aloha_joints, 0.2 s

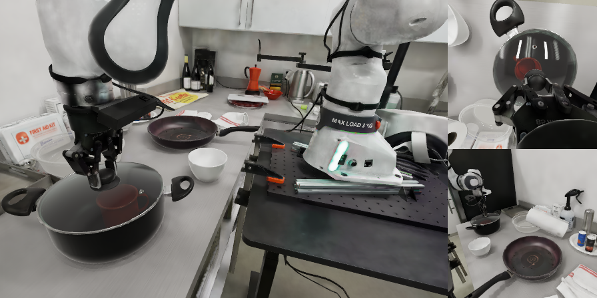R joints 17 31 8 -125 -10 155 31, 499 242 144, 0 1 -100, -3 100 1, 46. Camera 165 563 432, 19 -87 -46, -97 -25 7
[0.288, 0.534, 0.134, -2.185, -0.180, 2.710, 0.544, 0.52]

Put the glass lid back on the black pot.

[0.287, 0.536, 0.135, -2.179, -0.179, 2.706, 0.542, 0.98]
